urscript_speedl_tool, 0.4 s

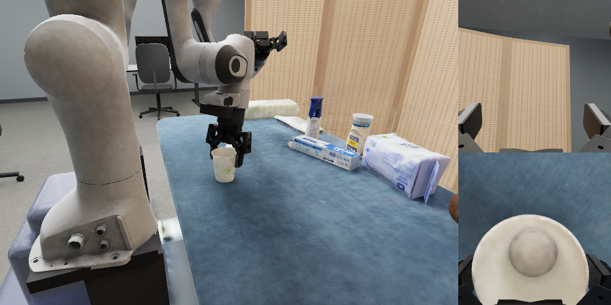R -11 321 689, -12 98 -17, -77 2 64, 85. L 123 -16 882, 16 -44 -88, -98 0 -18, 85. Camera 375, 0 39 92, 100 0 0

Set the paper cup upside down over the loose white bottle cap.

speedl(in_tool([0.019, 0.000, -0.001, 0.00, -0.01, -0.01]), a=5) # right
rq_move(0) # right
speedl(in_tool([-0.001, 0.000, 0.000, 0.00, 0.00, 0.00]), a=5) # left
rq_move(0) # left
